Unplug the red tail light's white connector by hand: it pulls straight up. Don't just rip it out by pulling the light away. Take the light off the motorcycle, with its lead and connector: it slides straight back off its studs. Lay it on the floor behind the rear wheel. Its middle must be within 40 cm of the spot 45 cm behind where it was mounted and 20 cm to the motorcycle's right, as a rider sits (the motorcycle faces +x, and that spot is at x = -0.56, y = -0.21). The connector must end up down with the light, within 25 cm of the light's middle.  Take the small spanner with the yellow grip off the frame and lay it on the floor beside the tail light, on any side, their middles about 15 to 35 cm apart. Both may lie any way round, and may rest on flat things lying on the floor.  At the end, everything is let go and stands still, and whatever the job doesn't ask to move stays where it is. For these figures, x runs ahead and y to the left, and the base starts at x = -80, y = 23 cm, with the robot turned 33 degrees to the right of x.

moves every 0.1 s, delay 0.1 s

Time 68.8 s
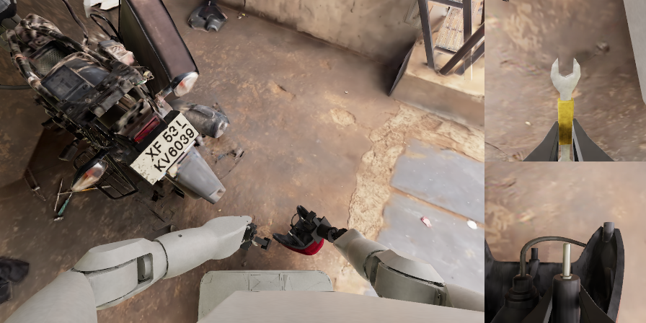C564 R568784310452575545567498575019e583643243 L498763289500600500462500408011e428636247 E500564

R502510498 L500518499
R501510500 L501518499
R501510500 L501518499
R500510500 L501518499
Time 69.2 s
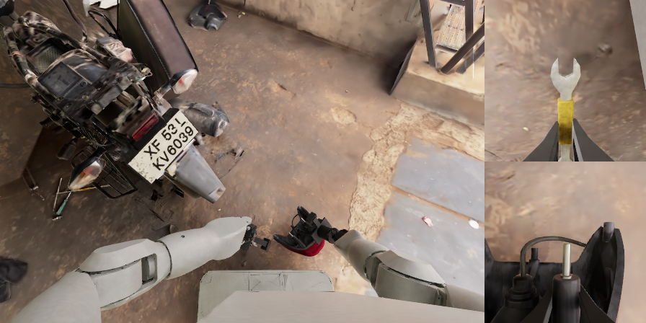C564 R565786306453576545567498574019e580645239 L494768287500600500461500408011e427639245 E500564

R499510500 L501518499
R499510500 L501518499
R500508500 L501513500
R500505500 L501513500
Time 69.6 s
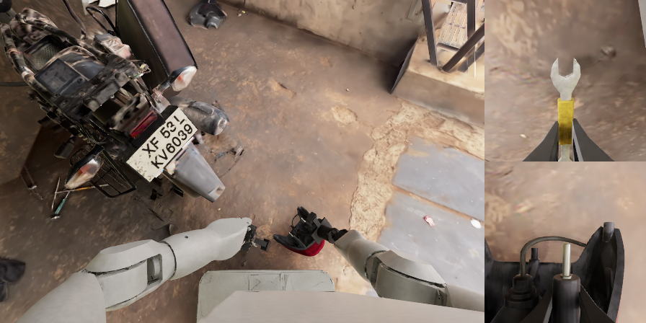C564 R569787307453576545567498575019e584646241 L498772287500600500461500408011e434640245 E500564

R499502501 L500515500
R496500503 L500517500
R495499504 L502516499
R497499504 L502516499
